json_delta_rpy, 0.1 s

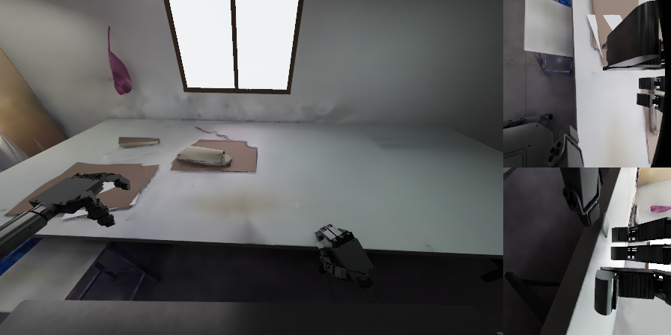R 390 -297 3, 55 38 -74, -83 13 -55, 31, tips -60 -70 134, -66 -109 132, -42 -127 131, -6 -90 64. L 403 474 218, 2 -17 -99, 91 41 -5, 123, tips -61 49 146, -92 188 127, -70 213 122, -11 105 33. Base. Camera 52 -1 664, 79 0 -61, 1 -100 1

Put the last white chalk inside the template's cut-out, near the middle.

{"right": {"position": {"x": 1.1, "y": 0.0, "z": -0.1}, "grip": 0.26}, "left": {"grip": 0.96}}
